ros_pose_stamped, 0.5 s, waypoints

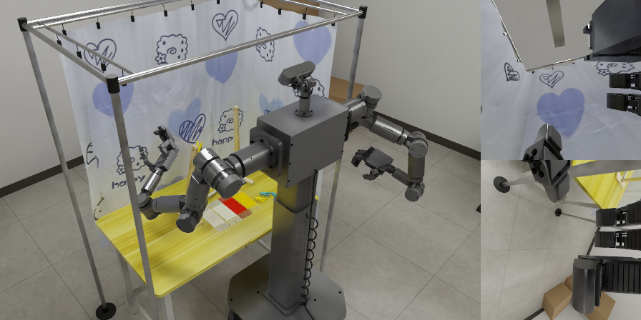R 40 -550 188, 49 -5 -87, -83 28 -49, 50, tips -59 -61 140, -71 -119 138, -47 -137 136, -6 -90 63. L 581 345 461, 66 43 62, 10 -86 50, 85, tips -59 67 139, -76 160 130, -55 188 129, -11 105 32. Camera -910 1076 1458, 63 -53 -56, -65 -76 0
right_pose: {position: {x: 0.0400, y: -0.5502, z: 0.1877}, orientation: {x: -0.574, y: 0.778, z: -0.173, w: 0.189}}
right_gripper: {position: 0.0502}
right_thumb: {thumb_x: -0.0592, thumb_y: -0.0614, thumb_z: 0.1400}
right_index: {index_x: -0.0712, index_y: -0.1191, index_z: 0.1379}
right_middle: {middle_x: -0.0469, middle_y: -0.1367, middle_z: 0.1363}
right_ring: {ring_x: -0.0057, ring_y: -0.0901, ring_z: 0.0635}
left_pose: {position: {x: 0.5807, y: 0.3449, z: 0.4613}, orientation: {x: 0.353, y: 0.258, z: 0.898, w: 0.046}}
left_gripper: {position: 0.0846}
left_thumb: {thumb_x: -0.0587, thumb_y: 0.0665, thumb_z: 0.1393}
left_index: {index_x: -0.0764, index_y: 0.1603, index_z: 0.1302}
left_middle: {middle_x: -0.0551, middle_y: 0.1875, middle_z: 0.1293}
left_ring: {ring_x: -0.0112, ring_y: 0.1049, ring_z: 0.0322}

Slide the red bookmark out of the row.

right_pose: {position: {x: 0.0144, y: -0.5372, z: 0.1693}, orientation: {x: -0.574, y: 0.785, z: -0.152, w: 0.175}}
right_gripper: {position: 0.0528}
right_thumb: {thumb_x: -0.0594, thumb_y: -0.0622, thumb_z: 0.1395}
right_index: {index_x: -0.0709, index_y: -0.1187, index_z: 0.1377}
right_middle: {middle_x: -0.0465, middle_y: -0.1359, middle_z: 0.1360}
right_ring: {ring_x: -0.0057, ring_y: -0.0902, ring_z: 0.0638}
left_pose: {position: {x: 0.5840, y: 0.3372, z: 0.4645}, orientation: {x: 0.328, y: 0.228, z: 0.916, w: 0.030}}
left_gripper: {position: 0.0888}
left_thumb: {thumb_x: -0.0586, thumb_y: 0.0671, thumb_z: 0.1390}
left_index: {index_x: -0.0761, index_y: 0.1597, index_z: 0.1301}
